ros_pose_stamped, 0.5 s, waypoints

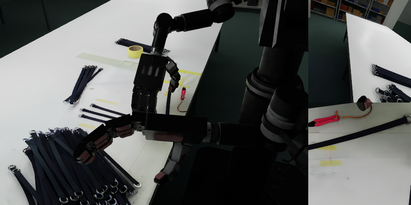R 396 -54 86, -75 18 -63, 66 28 -70, 104, tips -36 85 166, 35 195 215, 31 221 190, 30 241 160. L 282 479 209, 57 -2 -82, -53 -77 -35, 122, tips -34 -91 164, 69 -223 214, 66 -250 188, 62 -267 155. Camera 134 862 704, 26 -78 -57, -95 -32 0
right_pose: {position: {x: 0.3955, y: -0.0543, z: 0.0859}, orientation: {x: -0.571, y: -0.701, z: 0.183, w: 0.386}}
right_gripper: {position: 0.1042}
right_thumb: {thumb_x: -0.0359, thumb_y: 0.0852, thumb_z: 0.1663}
right_index: {index_x: 0.0350, index_y: 0.1951, index_z: 0.2147}
right_middle: {middle_x: 0.0309, middle_y: 0.2208, middle_z: 0.1898}
right_ring: {ring_x: 0.0295, ring_y: 0.2412, ring_z: 0.1601}
left_pose: {position: {x: 0.2824, y: 0.4794, z: 0.2088}, orientation: {x: -0.897, y: 0.324, z: -0.286, w: 0.091}}
left_gripper: {position: 0.1220}
left_thumb: {thumb_x: -0.0345, thumb_y: -0.0910, thumb_z: 0.1642}
left_index: {index_x: 0.0688, index_y: -0.2230, index_z: 0.2142}
left_middle: {middle_x: 0.0658, middle_y: -0.2499, middle_z: 0.1884}
left_ring: {ring_x: 0.0617, ring_y: -0.2672, ring_z: 0.1552}

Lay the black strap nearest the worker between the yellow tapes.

right_pose: {position: {x: 0.3963, y: -0.0548, z: 0.1201}, orientation: {x: -0.571, y: -0.702, z: 0.182, w: 0.386}}
right_gripper: {position: 0.1044}
right_thumb: {thumb_x: -0.0357, thumb_y: 0.0853, thumb_z: 0.1662}
right_index: {index_x: 0.0352, index_y: 0.1950, index_z: 0.2146}
right_ring: {ring_x: 0.0293, ring_y: 0.2406, ring_z: 0.1597}
left_thumb: {thumb_x: -0.0343, thumb_y: -0.0912, thumb_z: 0.1640}
left_middle: {middle_x: 0.0651, middle_y: -0.2497, middle_z: 0.1883}
left_ring: {ring_x: 0.0609, ring_y: -0.2670, ring_z: 0.1552}
